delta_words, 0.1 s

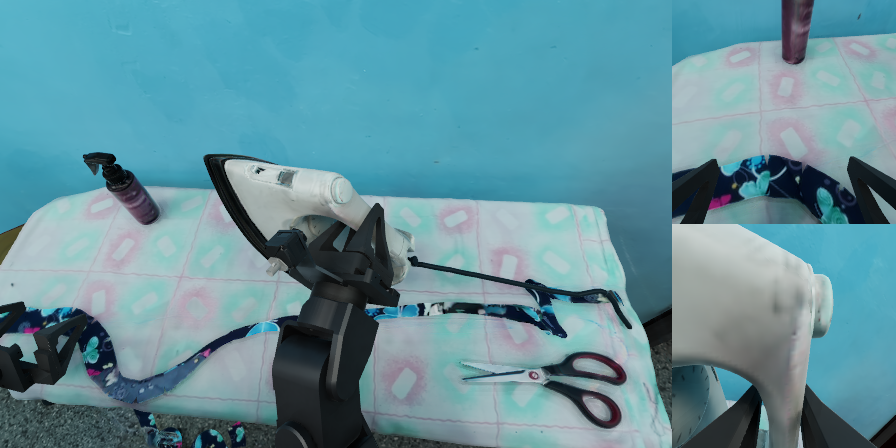R 6 372 242, 31 -9 94, 82 -47 -32, 26. L -431 500 180, 19 54 82, 98 -2 -21, 99. Camera 560, -6 85 53, 100 7 0

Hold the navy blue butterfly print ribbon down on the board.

R right 42 up 6 away 6 tipaway 5 cw 5 tipleft 9 close 26 L left 6 up 22 away 3 tipaway 2 open 1
